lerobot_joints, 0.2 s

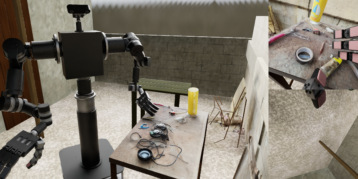R joints 122 -79 -126 -69 -63 63 65, 625 -489 145, 77 13 -62, 14 -99 -4, 117, tips -37 84 167, 68 210 227, 66 239 203, 65 257 170. L joints 119 54 134 58 139 -70 57, 113 610 24, 30 -30 -91, -90 -41 -16, 70, tips -29 -96 158, -3 -180 186, -23 -191 154, -22 -208 125. Torso joints 107. Base. Camera 1667 -324 906, -84 41 -34, 44 90 0
{"right_j1.pos": 122.2, "right_j2.pos": -79.2, "right_j3.pos": -125.8, "right_j4.pos": -69.4, "right_j5.pos": -63.2, "right_j6.pos": 63.1, "right_j7.pos": 65.1, "right_grip.pos": 100, "right_thumb_x.pos": -37.4, "right_thumb_y.pos": 84.3, "right_thumb_z.pos": 167.2, "right_index_x.pos": 68.2, "right_index_y.pos": 210.4, "right_index_z.pos": 226.9, "right_middle_x.pos": 66.2, "right_middle_y.pos": 238.8, "right_middle_z.pos": 202.7, "right_ring_x.pos": 64.7, "right_ring_y.pos": 257.3, "right_ring_z.pos": 169.9, "left_j1.pos": 119.1, "left_j2.pos": 53.5, "left_j3.pos": 133.8, "left_j4.pos": 58.0, "left_j5.pos": 139.3, "left_j6.pos": -69.8, "left_j7.pos": 57.1, "left_grip.pos": 57, "left_thumb_x.pos": -28.7, "left_thumb_y.pos": -96.0, "left_thumb_z.pos": 157.7, "left_index_x.pos": -2.7, "left_index_y.pos": -179.6, "left_index_z.pos": 186.2, "left_middle_x.pos": -22.9, "left_middle_y.pos": -190.5, "left_middle_z.pos": 153.8, "left_ring_x.pos": -22.1, "left_ring_y.pos": -208.3, "left_ring_z.pos": 124.8, "t1.pos": 106.9, "forward.pos": 0.0, "left.pos": 0.0, "turn_left.pos": 0.0}

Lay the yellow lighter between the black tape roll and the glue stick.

{"right_j1.pos": 122.2, "right_j2.pos": -79.2, "right_j3.pos": -125.8, "right_j4.pos": -69.4, "right_j5.pos": -63.2, "right_j6.pos": 63.1, "right_j7.pos": 65.1, "right_grip.pos": 100, "right_thumb_x.pos": -37.4, "right_thumb_y.pos": 84.5, "right_thumb_z.pos": 166.8, "right_index_x.pos": 67.9, "right_index_y.pos": 210.3, "right_index_z.pos": 226.9, "right_middle_x.pos": 66.0, "right_middle_y.pos": 238.8, "right_middle_z.pos": 202.6, "right_ring_x.pos": 64.5, "right_ring_y.pos": 257.3, "right_ring_z.pos": 169.9, "left_j1.pos": 118.7, "left_j2.pos": 53.9, "left_j3.pos": 134.1, "left_j4.pos": 57.2, "left_j5.pos": 139.3, "left_j6.pos": -70.1, "left_j7.pos": 56.9, "left_grip.pos": 57, "left_thumb_x.pos": -28.6, "left_thumb_y.pos": -96.0, "left_thumb_z.pos": 157.7, "left_index_x.pos": -2.8, "left_index_y.pos": -179.9, "left_index_z.pos": 186.5, "left_middle_x.pos": -22.7, "left_middle_y.pos": -190.7, "left_middle_z.pos": 153.9, "left_ring_x.pos": -22.2, "left_ring_y.pos": -208.2, "left_ring_z.pos": 124.7, "t1.pos": 106.9, "forward.pos": 0.0, "left.pos": 0.0, "turn_left.pos": 0.0}
